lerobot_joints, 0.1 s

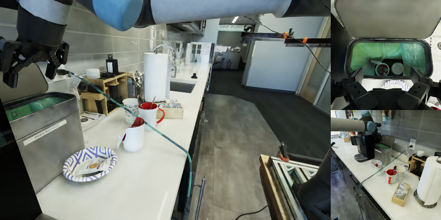R joints -177 -61 68 -126 -90 1, 793 175 289, 49 2 -87, 4 -100 0, 85. Camera 390 449 385, 24 -89 -39, -96 -28 5
{"j1.pos": -176.9, "j2.pos": -61.4, "j3.pos": 67.9, "j4.pos": -126.0, "j5.pos": -90.4, "j6.pos": 0.8, "grip.pos": 100}

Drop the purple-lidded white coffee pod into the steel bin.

{"j1.pos": -176.8, "j2.pos": -63.4, "j3.pos": 69.8, "j4.pos": -126.1, "j5.pos": -90.5, "j6.pos": 0.9, "grip.pos": 100}
